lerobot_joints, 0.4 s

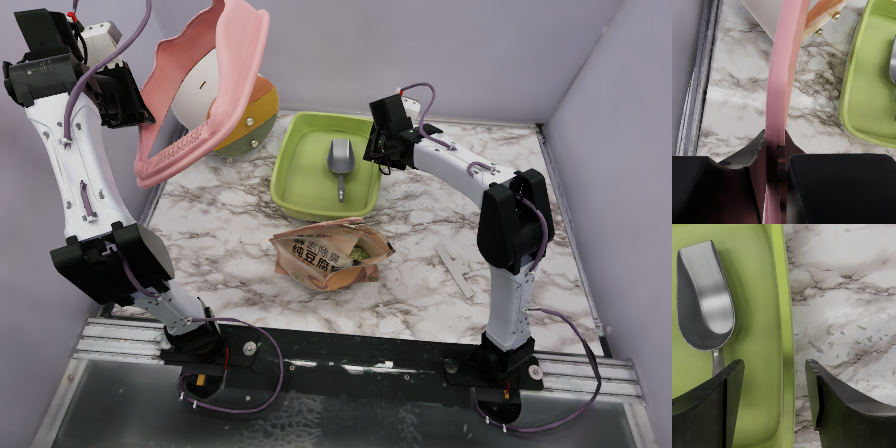R joints 32 117 98 -27 22 34, 471 -52 134, 74 3 -67, -11 -98 -16, 52. L joints 28 87 110 -66 22 4, 337 423 344, 76 1 -65, 18 -97 19, 9. Camera -184 27 827, 54 3 -84, 7 -100 1
{"right_j1.pos": 32.5, "right_j2.pos": 116.7, "right_j3.pos": 98.0, "right_j4.pos": -26.8, "right_j5.pos": 22.3, "right_j6.pos": 34.1, "right_grip.pos": 57, "left_j1.pos": 28.1, "left_j2.pos": 87.2, "left_j3.pos": 110.2, "left_j4.pos": -66.3, "left_j5.pos": 22.0, "left_j6.pos": 3.7, "left_grip.pos": 10}

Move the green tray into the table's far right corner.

{"right_j1.pos": 31.9, "right_j2.pos": 122.0, "right_j3.pos": 93.3, "right_j4.pos": -16.6, "right_j5.pos": 21.8, "right_j6.pos": 33.7, "right_grip.pos": 58, "left_j1.pos": 28.1, "left_j2.pos": 87.2, "left_j3.pos": 110.2, "left_j4.pos": -66.3, "left_j5.pos": 22.0, "left_j6.pos": 3.7, "left_grip.pos": 0}
